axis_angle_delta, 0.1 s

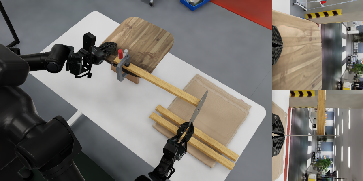R 506 -430 134, 99 11 2, 11 -99 3, 2. L 594 81 210, 94 -1 -33, -1 -100 0, 0. Camera -68 -611 1270, 41 35 -84, 64 -77 -1

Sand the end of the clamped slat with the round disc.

right position: 0.0 0.1 0.1; rotation: 0.18 0.19 0.96 0.3; gripper: 0.0
left position: -0.1 0.0 -0.3; rotation: 0.26 0.95 -0.19 0.5
